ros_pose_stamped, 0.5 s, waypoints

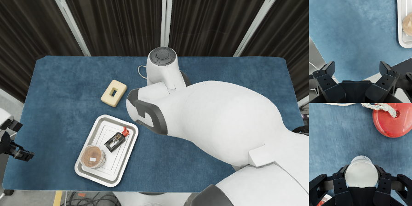R 526 -11 63, 0 2 -100, -8 -100 -2, 47. L 307 444 150, 0 0 -100, -44 -90 0, 85. Camera 208 -16 859, 37 3 -93, 4 -100 -1
right_pose: {position: {x: 0.5261, y: -0.0114, z: 0.0628}, orientation: {x: -0.999, y: 0.038, z: 0.000, w: 0.010}}
right_gripper: {position: 0.0470}
left_pose: {position: {x: 0.3068, y: 0.4436, z: 0.1497}, orientation: {x: 0.974, y: -0.225, z: 0.000, w: 0.002}}
left_gripper: {position: 0.0846}

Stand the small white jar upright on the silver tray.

right_pose: {position: {x: 0.4231, y: 0.1749, z: 0.0848}, orientation: {x: -0.970, y: -0.243, z: 0.002, w: 0.000}}
right_gripper: {position: 0.0071}
left_pose: {position: {x: 0.3066, y: 0.4437, z: 0.1496}, orientation: {x: 0.974, y: -0.225, z: 0.000, w: 0.002}}
left_gripper: {position: 0.0848}
